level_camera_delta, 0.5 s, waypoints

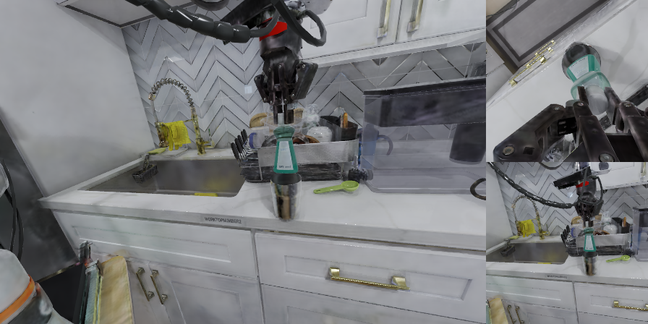R 77 43 366, -1 100 0, -59 0 81, 23. Camera 273, -4 33 94, 99 12 0

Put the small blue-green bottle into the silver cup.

R498554498500500500477
